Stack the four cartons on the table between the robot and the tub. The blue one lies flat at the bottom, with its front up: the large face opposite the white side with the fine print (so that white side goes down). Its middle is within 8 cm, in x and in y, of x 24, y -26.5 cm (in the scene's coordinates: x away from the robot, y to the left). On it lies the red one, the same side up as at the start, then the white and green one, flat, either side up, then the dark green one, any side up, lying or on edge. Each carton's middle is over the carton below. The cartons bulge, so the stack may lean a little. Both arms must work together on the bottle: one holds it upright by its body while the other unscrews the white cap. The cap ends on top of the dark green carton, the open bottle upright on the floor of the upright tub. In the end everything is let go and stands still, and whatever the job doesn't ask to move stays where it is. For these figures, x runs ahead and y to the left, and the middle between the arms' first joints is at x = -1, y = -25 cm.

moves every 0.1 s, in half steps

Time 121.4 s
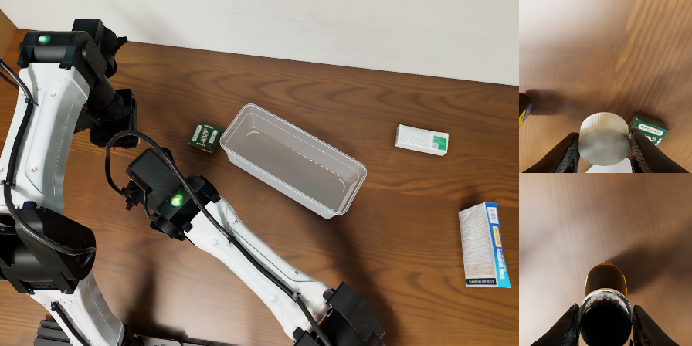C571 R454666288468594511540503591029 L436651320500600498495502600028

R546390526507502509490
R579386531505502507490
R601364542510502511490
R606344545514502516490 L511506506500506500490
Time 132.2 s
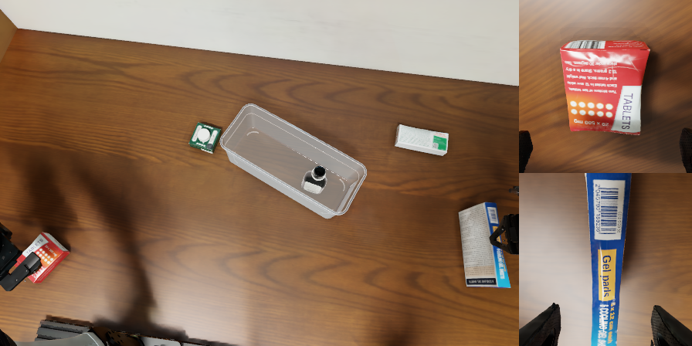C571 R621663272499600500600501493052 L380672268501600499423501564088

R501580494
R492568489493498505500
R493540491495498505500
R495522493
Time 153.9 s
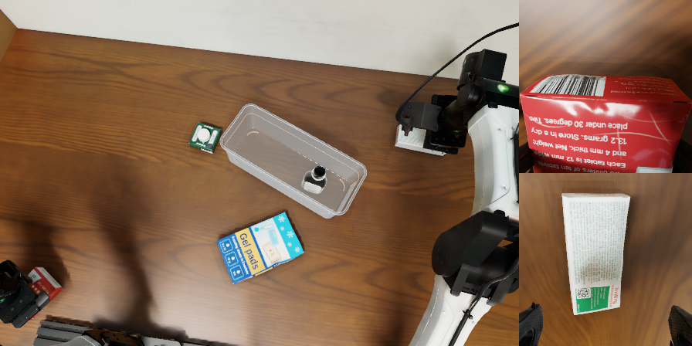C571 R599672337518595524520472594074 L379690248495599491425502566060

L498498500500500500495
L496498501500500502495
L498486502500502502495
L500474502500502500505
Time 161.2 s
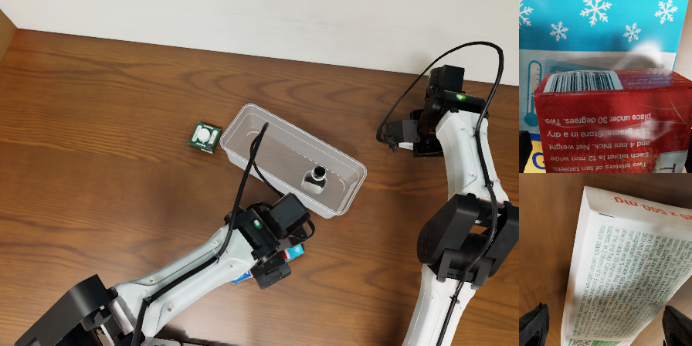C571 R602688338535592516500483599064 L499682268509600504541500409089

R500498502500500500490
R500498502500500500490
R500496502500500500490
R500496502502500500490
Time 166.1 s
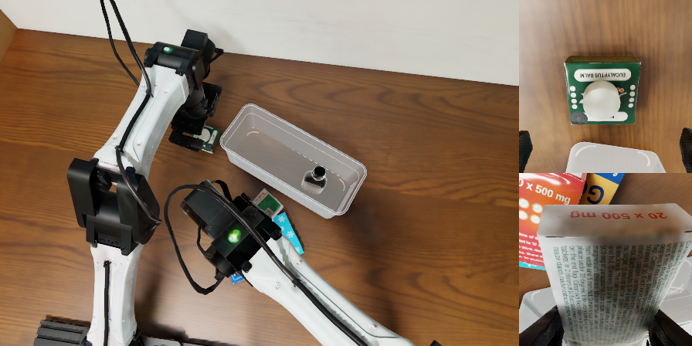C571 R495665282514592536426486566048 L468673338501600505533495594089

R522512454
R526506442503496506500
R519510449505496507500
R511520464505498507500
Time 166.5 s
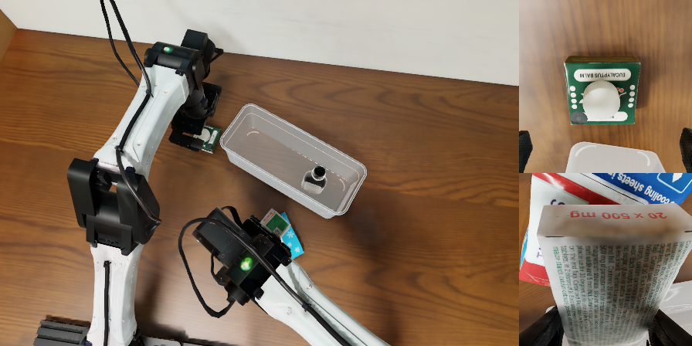C571 R500671273513592536425486564048 L468673338501600505533495594089

R506520485503500506500 L500512498498502500500
R503512493 L498520498496500503500
L495548495490500503500
R500494500 L495570495486500504500
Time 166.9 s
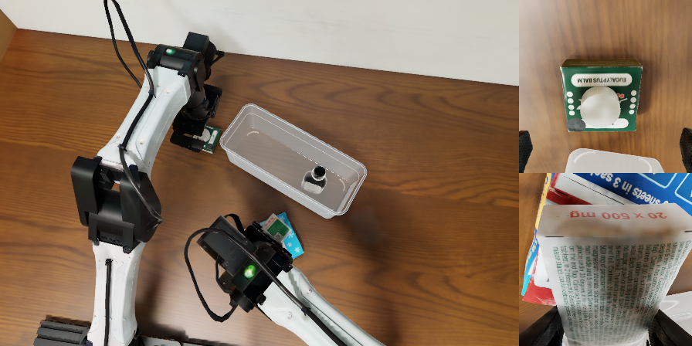C571 R500674272513592536425485564048 L468677338501600503533497594089

R500492500 L495580497488500504500
R500490500 L496576499490500503500
R500490500 L495554495492500503500
R500490500 L495542491492500503500
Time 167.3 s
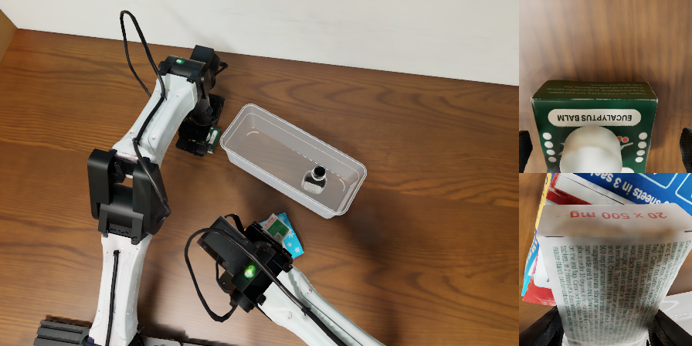C571 R500674272513592536425485564048 L468688339500600500533500594089

R500490500 L495526491
R498492500 L494516489
R498492500501500504514 L494512489
R498494500 L494512489
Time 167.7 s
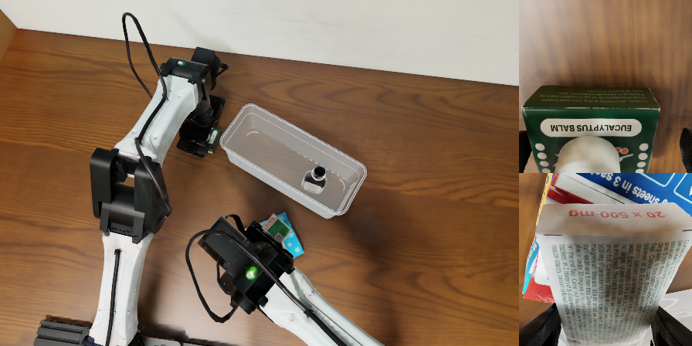C571 R500673272512592537425484564056 L468689340500600500533500594089

R498496500500500502496 L494512489
R498500500500500502490 L494512489
R498502500498500500494 L494512489
L494512489
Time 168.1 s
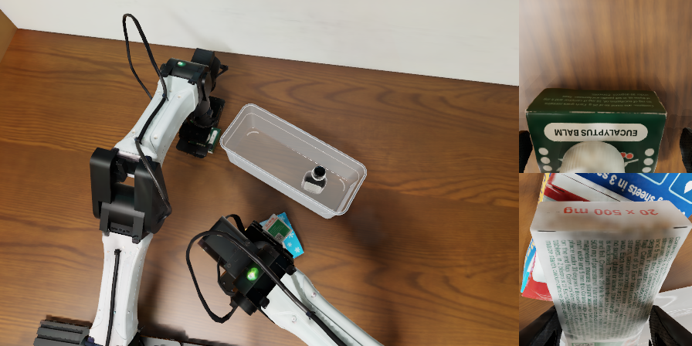C571 R500673272512592538425483564050 L467690339499600499533501594089

L497508492
L499502496
hold
hold
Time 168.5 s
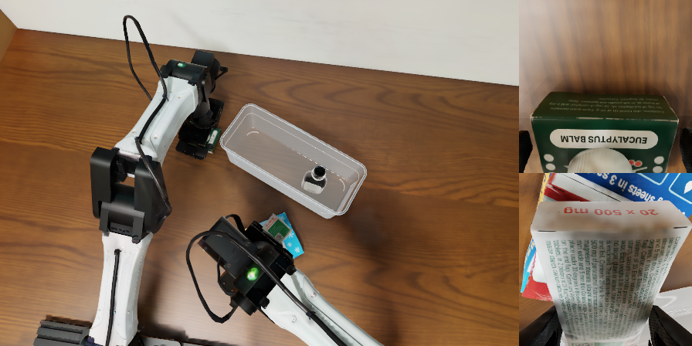C571 R500673272512592538425483564050 L467690338499600498533502594089

R500500500500500500540 L500500500500502500495
R498500502500500500540 L500500500500502500495
R500500500500500500520 L500500500500500500490
R498500502 L500500500500500500490
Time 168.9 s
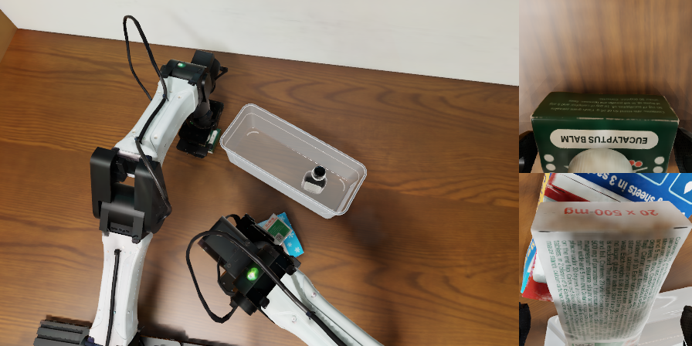C571 R500673272511592538425483564089 L467690338499600498533502594078

L500500500500500500490
L500500500500500500490
L500500500500500500490
L500500500500500500490
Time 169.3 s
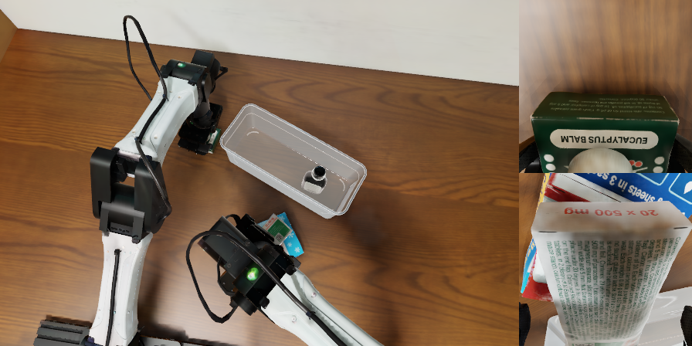C571 R500673272511592538425483564089 L467690338499600498533502594063

L500500500500500500490
L500500500500500500490
L500500500500500500495
L500500500500500500495
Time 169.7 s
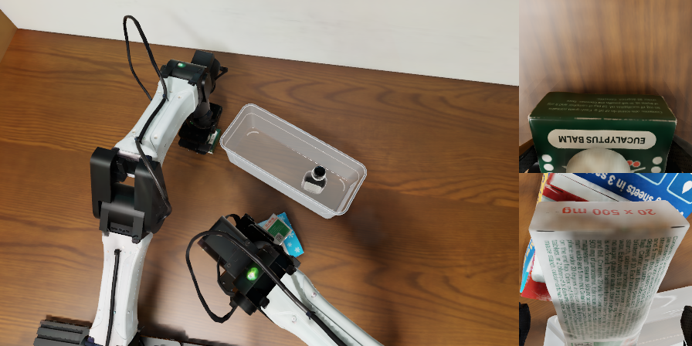C571 R500673272511592538425483564089 L467690338499600498533502594061

R497482505 L500488498500502500495
R491460509 L500476498500502500505
R492434511 L493438493502516500500
R493422507 L486400488504530497500
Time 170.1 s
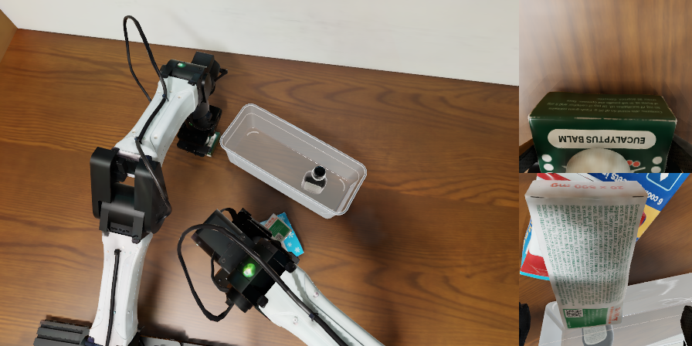C571 R499665273512592537425484564089 L466690335497600493536508593061

R516442500499512504500 L474354488512556496500
R534462497499524508500 L464310491521576493500
R581468486494550513500 L473298478527592490500
R618462479491574520500 L484318456523602491500
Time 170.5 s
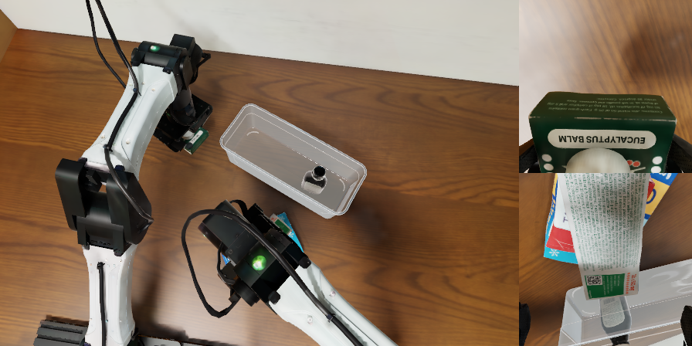C571 R506659272516594531435486575089 L460669330498600496565504576061

R645460471489592524500 L514376415514608496500
R652466462488602526500 L542424387508610497500
R649474456486604526495 L566454369506610497500
R645478455486606526495 L585460360506612497500
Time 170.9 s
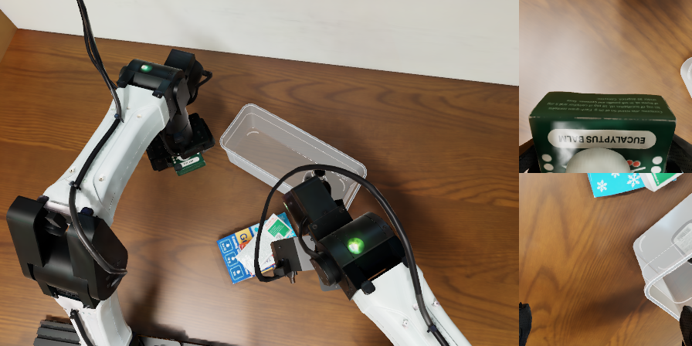C571 R534652270518597515485487598086 L463661310498600496594504533061

R643480455488604528495 L589460362505610495500
R641480453490604528500 L585462364507606495500
R633480455490598528500 L593474377507604493500
R621480458492594527500 L603484386507604493500
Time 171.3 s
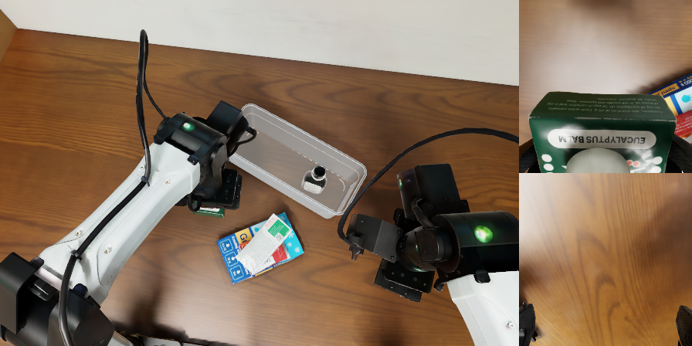C571 R561648263510599499544497590083 L476660287496600496598503479061

R587480473497572523500 L614498405507600493500
R559480485503552518500 L617504412505594491500
R523490493502526512500 L592498436505574491500
R506496497501512508500 L568498454503556493500
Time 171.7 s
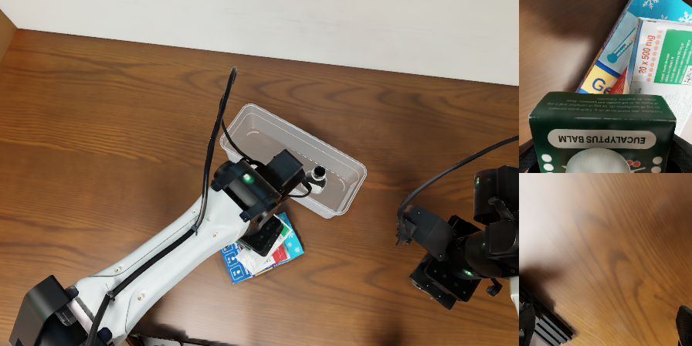C571 R572645261503600497567500575083 L492663274497600499578501438061

R498500498501506506500 L539496474501532496500
R498500498501504504500 L522496487501518496500
L515492494501510496500
L513490494501508496500
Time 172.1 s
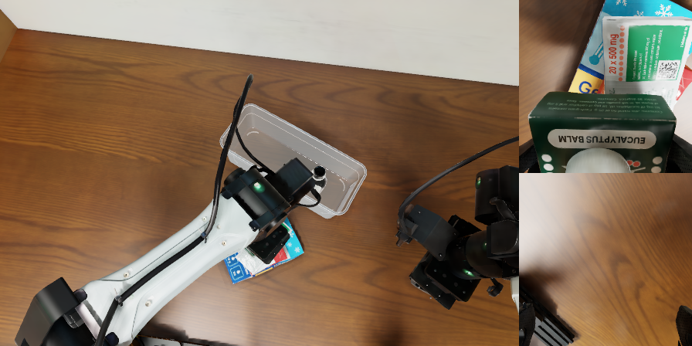C571 R571645261501600498567501574083 L494663273497600499573501432061

L513490494501506496500
L513490494501506496500
L511490494501506496500
L510490497
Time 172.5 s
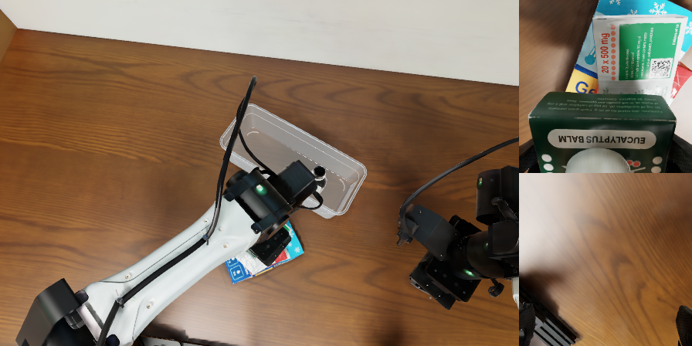C571 R571645261501600498568501573083 L495663272497600499571501430061

L508492499
L506492501
L504492501
L504492501
L504492501
L504492501
L502492502
L502492502
L502492502
L502492502
